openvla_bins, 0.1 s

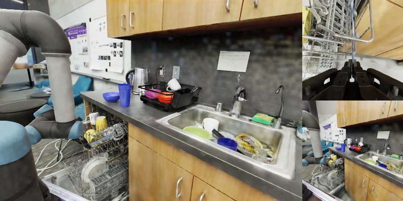R -350 255 810, 57 72 40, 70 -16 -70, 3. Camera 1021, 4 -96 -28

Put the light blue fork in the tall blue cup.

123 122 120 123 127 132 1
